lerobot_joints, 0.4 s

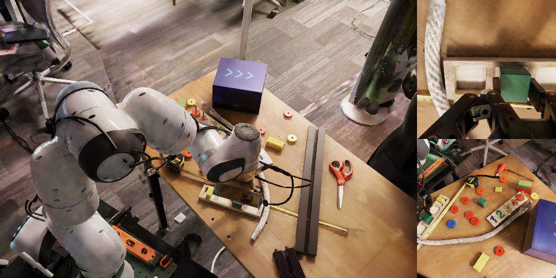R joints -9 4 -15 -145 3 149 -42, 422 -185 35, -2 0 -100, -28 96 0, 32. Camera -150 -483 1135, 51 37 -78, 59 -81 0
{"j1.pos": -8.5, "j2.pos": 4.3, "j3.pos": -14.7, "j4.pos": -144.7, "j5.pos": 2.5, "j6.pos": 148.7, "j7.pos": -42.2, "grip.pos": 39}

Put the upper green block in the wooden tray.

{"j1.pos": -8.5, "j2.pos": 4.8, "j3.pos": -14.7, "j4.pos": -144.8, "j5.pos": 2.7, "j6.pos": 149.7, "j7.pos": -42.4, "grip.pos": 0}
